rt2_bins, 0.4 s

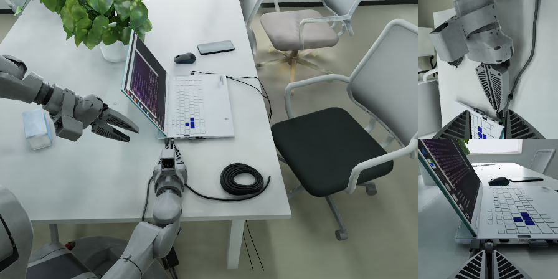R 530 1 24, 72 64 -28, 66 -75 -2, 6. L 413 43 167, 55 -46 -70, -47 53 -71, 39. Camera 23 -557 869, 53 42 -73, 62 -79 0

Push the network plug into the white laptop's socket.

0 130 131 129 128 128 128 255 128 128 128 128 128 128 170
